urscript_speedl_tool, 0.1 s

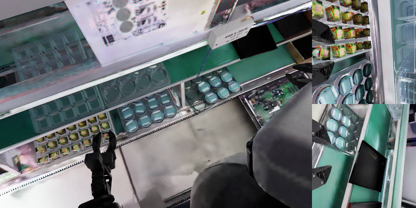R 525 621 328, -57 57 59, 71 -1 70, 44. L -224 789 114, -16 47 87, 99 1 17, 37. Camera 852, 0 95 30, 100 0 0

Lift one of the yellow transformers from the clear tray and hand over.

speedl(in_tool([0.000, 0.000, 0.000, 0.00, 0.00, 0.00]), a=5) # right
rq_move(136) # right
speedl(in_tool([-0.004, -0.003, -0.002, 0.03, 0.00, 0.05]), a=5) # left
rq_move(204) # left
